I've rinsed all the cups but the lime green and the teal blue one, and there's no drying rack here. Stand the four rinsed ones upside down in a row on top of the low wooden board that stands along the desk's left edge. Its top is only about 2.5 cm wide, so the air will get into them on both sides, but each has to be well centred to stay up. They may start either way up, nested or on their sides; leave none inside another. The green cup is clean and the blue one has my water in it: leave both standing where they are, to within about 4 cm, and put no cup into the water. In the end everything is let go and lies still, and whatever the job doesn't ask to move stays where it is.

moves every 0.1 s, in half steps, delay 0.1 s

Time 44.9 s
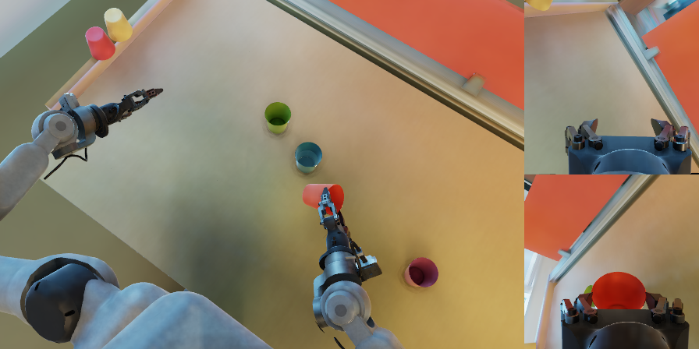C570 R534779337505553585547573451075e586731196 L427780408559553561565424502079e345721286

R436492542512500521490 L543490456496506481500
R440494539511502519490 L541494454495506479500e493486490
R440494539512502521490 L543492453495508479500e491480497
R435492540512500521490 L540496455495508482500
R440494539511502519490 L543492456495508479500
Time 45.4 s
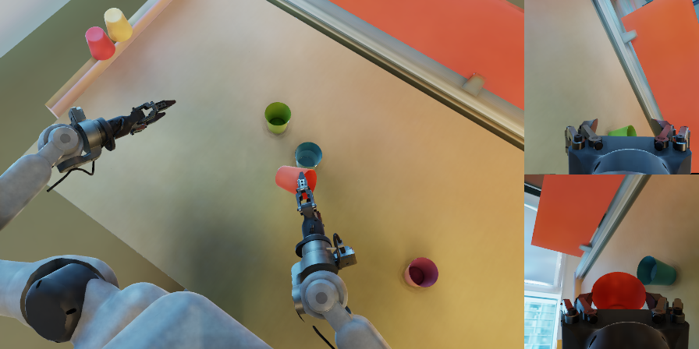C570 R517777347497544590532585459075e580742204 L439777397572542555550414501079e344720283

R438492540512502521490 L541492454495506479500
R437494539512502521490e446556520 L544490458495506479500e497490502
R440496539512502521490e440558519 L545488457495508479500e495486511
R440494539510502522490 L541494454495508482500
R440496539509502520490 L540494455495506482500
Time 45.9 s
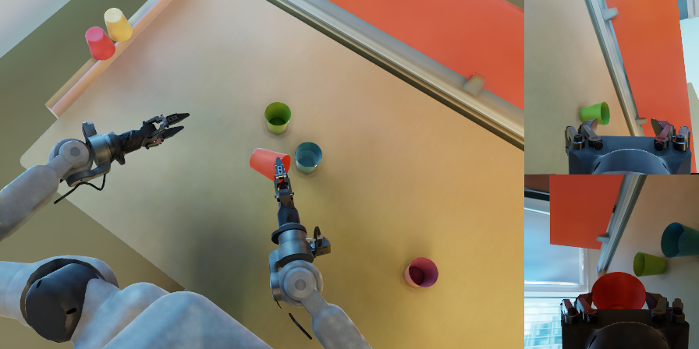C570 R501775356491534594516593468075e568754210 L450774386583530548533406501079e344720282

R440492539512502521490 L544492458495508479500
R463496523506500513490e454534507 L527492476498504487500e497492514
R470498520505502511490e455530505 L518496480498502490500e497486517
R472494527506504513490 L525494473496506488500
R464498525506502513490 L527500472495506489500
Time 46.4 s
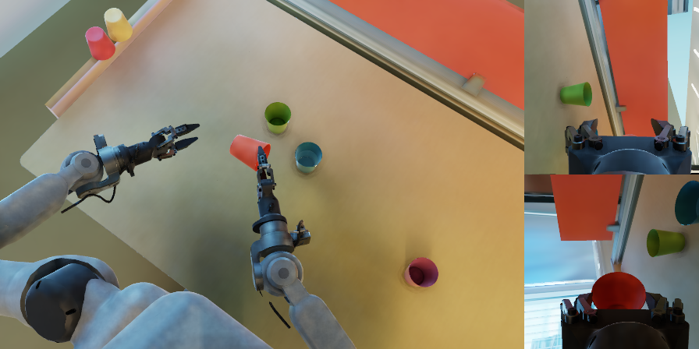C570 R490774364488525596502597475075e557763214 L458772377588519543520402503079e344721283

R481496515505500507490 L514496488498502494500
R485498510503500505490 L510496490498500494500
R487494514505502507490e470516502 L513494486499502491500e498494511
R483498514503502508490e467516501 L513496486500502493500e499490516
R487498514503502505490 L509500492499502496500
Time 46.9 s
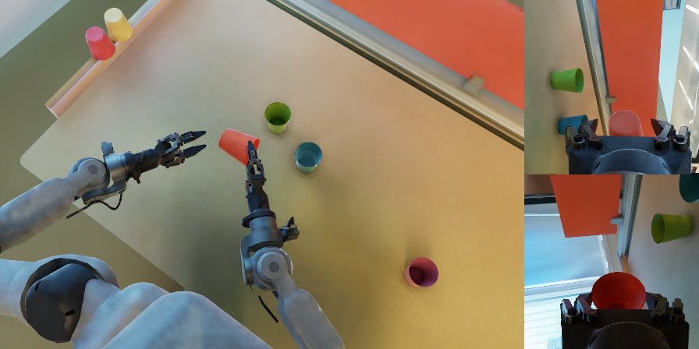C570 R483773367486521597496597478075e550766216 L463771373591513540513401504079e345722284

R492496510502502503490 L507500493
R494496509502502503490 L507498495498500497500
R494496509 L507496495
R496498508502500503490 L507496495499500496500e500492510
R496496508 L507496495e499492513
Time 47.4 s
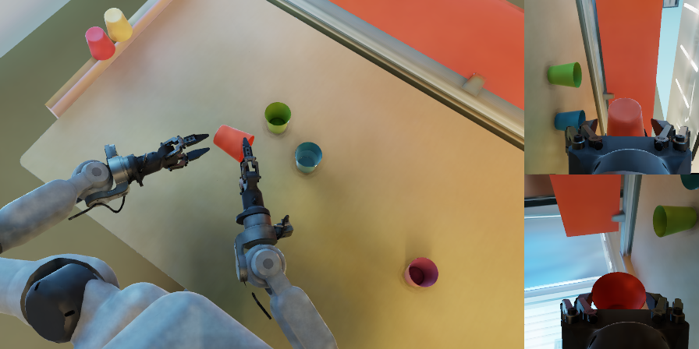C570 R480773369486519597492598480075e546768218 L465771371591511539510401505079e345722285

R499500506501502502490 L502502496
R501498504
R504498502
R504498502
R504498502
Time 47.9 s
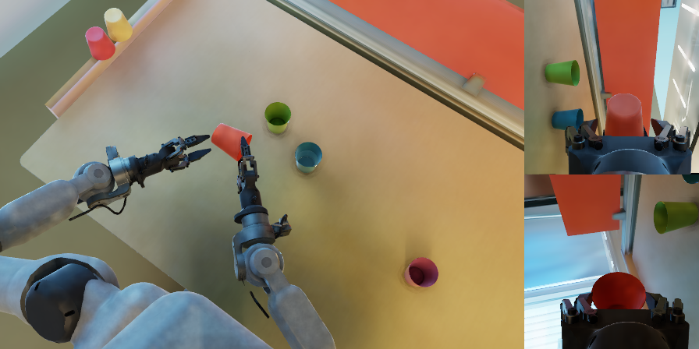C570 R479773370486518597491598481075e545768218 L465771370592510539509401505079e345721286

R504498502
R504498502
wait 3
L523500508
L544500518
L546496521
L540498519
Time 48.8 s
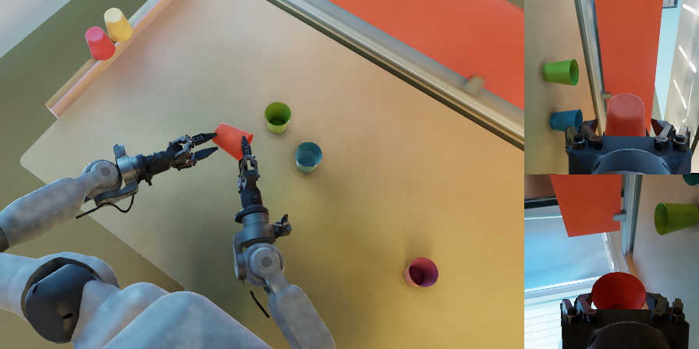C570 R480772370486518597491598481075e545768218 L471771372592510539509401505079e347723289

L527500515
L521500512
L511502509499498498466
L503500505499498498466
L499500503500500500477
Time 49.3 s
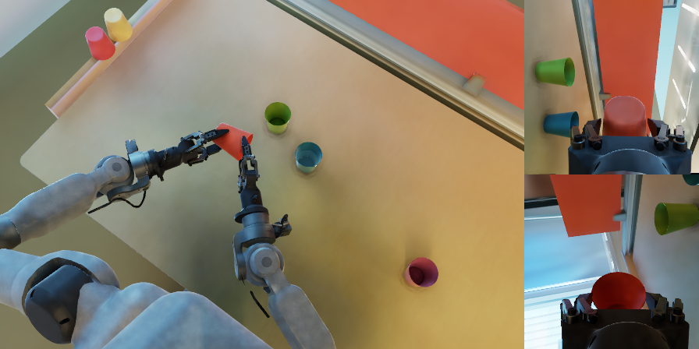C570 R480772370486518597491598481075e545768218 L476772374592510539508400505066e350728292

L499500503500500500485
L499500503500500500485
L499500503500500500485
R500500500501500502515
R500500500500500500515
R499502498500500500512
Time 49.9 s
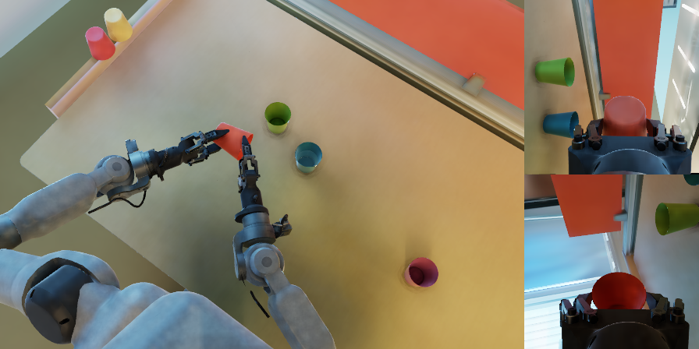C570 R480772370486517597491598481081e545768218 L476772375592510539508400505062e350728292

hold
hold
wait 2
R517500479499500498500 L477498513501500502490
R538500459498500497500 L456498528
R555506452492500488500 L441504538504494512490
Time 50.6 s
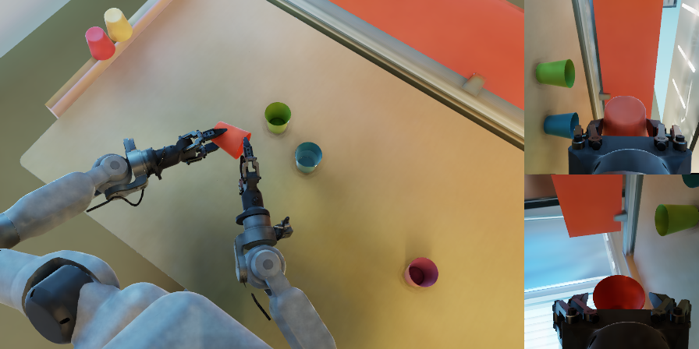C570 R481772368486518597491598481089e547768216 L474771376592510539508400505062e349726292

R560512453489500481500 L440512537503490522490
R562506460491500480500 L445508533503492522490
R561508458490498478500 L447506532503492522490
R562508460490498478500 L445510533504490524490
R563508461490500478500 L447508532505492521490e490484482
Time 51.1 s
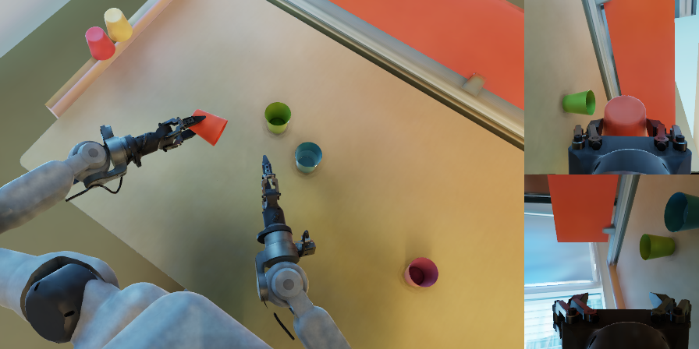C570 R495776356489529595507596472089e560761207 L459774386585525546526404504062e345717292

R563508461490500478500 L447508532505492521490e492488481
R560508461490498478500 L443508534503490522490
R563510461490498478500e537464465 L443508534504492524490
R563510461490500478500e532464466 L445508533506492523490
R565510460490502478500 L445510533503492522490
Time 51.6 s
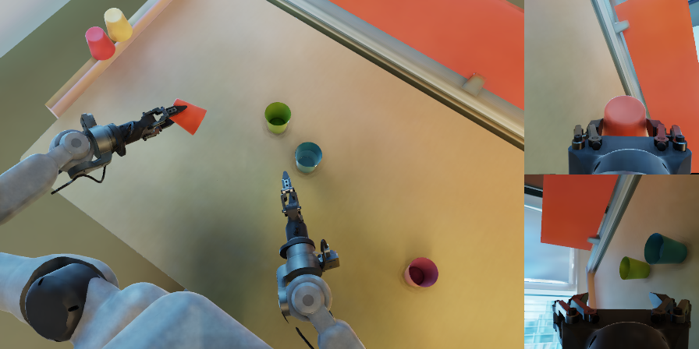C570 R510780346494540591525589462089e571752199 L445776395575539554545411503062e343712289

R560510461490500478500 L443510534503492522490
R560510461490498478500 L445508536504492524490
R562510460488498479500 L445510536504490524490
R563510461488500479500 L445508536505490521490e499498498
R564506463490500478500 L443510534505492521490
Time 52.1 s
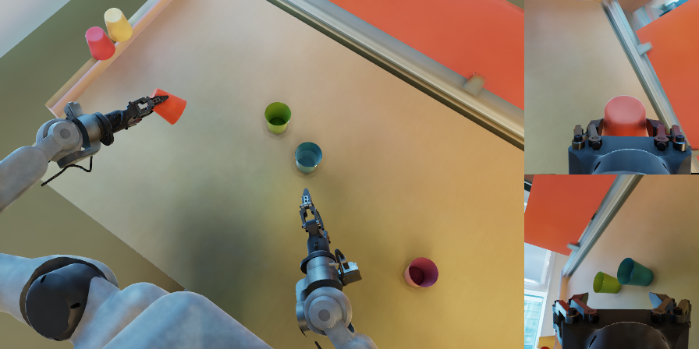C570 R525784335502550587541579454089e578742192 L430779403560552561562422505062e342710288

R561508462490500478500 L442508535503492522490
R563510461490500478500 L443508534504492524490
R560510461490498478500 L445508536504492524490
R562510460490500478500 L443510534503490522490
R562510460488500479500 L445508536506490523490
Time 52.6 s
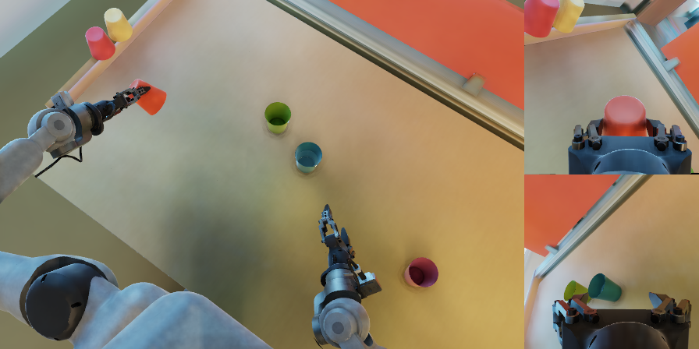C570 R540788325511557581555565447089e583732185 L416781412544561567576436509062e342708290

R559510459488498479500 L446510535504492524490
R563508461490500478500 L446510535503492522490
R564510458490500478500 L443508537503492522490
R562510460488500479500 L441510534503492522490
R562510460488500479500 L442508535504492524490e505496518
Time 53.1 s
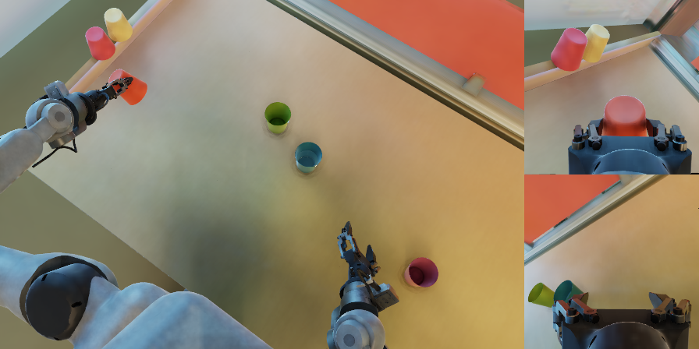C570 R555791315521562575566548442089e586723179 L402784421525565571587452513062e342705295

R560508461490500478500 L443510534504490524490
R561510458488500479500 L446510535503490522490
R559512459488500479500 L446510535503492522490
R562510460490500478500 L445510536504492524490
R561512458488500479500 L443510534504492524490
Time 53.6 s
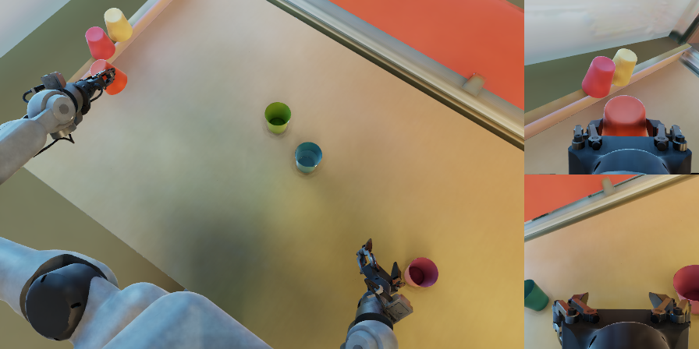C570 R570794305533564570574528439089e587715174 L387786430505566575593470520062e344702301

R564514456488500479500 L443510534503492522490
R565516457488500479500 L441512534502492523490
R564520458488500479500 L443512534502492523490
R555518464489500481500 L450512530504492519490
R538514474492502488500 L464510518503494515490
